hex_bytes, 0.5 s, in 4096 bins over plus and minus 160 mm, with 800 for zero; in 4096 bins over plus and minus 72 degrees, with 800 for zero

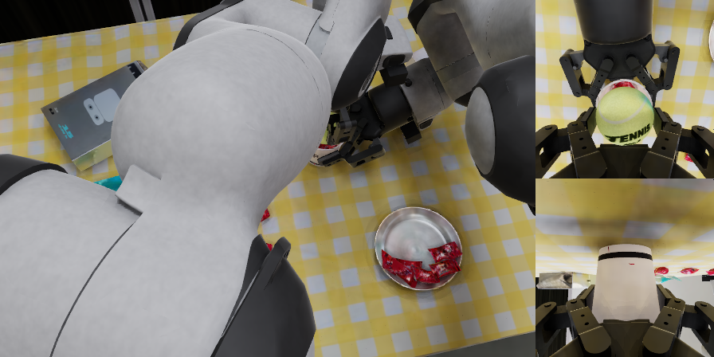R 83 832 437, -88 37 -30, 33 0 -95, 64. L 93 762 440, -1 100 -2, 24 -1 -97, 61. Camera 880, 0 91 41, 100 0 0

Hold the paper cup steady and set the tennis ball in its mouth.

8008008008008008003E17F780D85D800800800BF8
